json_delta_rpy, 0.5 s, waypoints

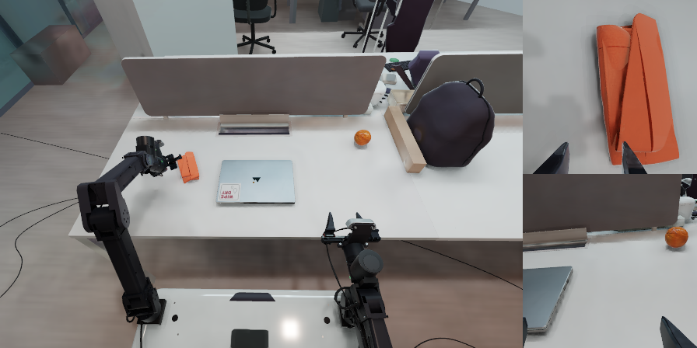R 246 -294 175, 100 4 -4, 4 -99 -9, 88. L 521 358 91, 58 -4 -82, 27 -93 24, 35. Camera -120 -54 863, 62 3 -79, 1 -100 -2

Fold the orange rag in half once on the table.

{"right": {"position": {"x": 0.0, "y": 0.0, "z": 0.1}}, "left": {"position": {"x": -29.0, "y": -10.8, "z": 24.9}, "rotation": {"roll": -2.5, "pitch": 0.1, "yaw": 0.1}, "grip": 0.41}}
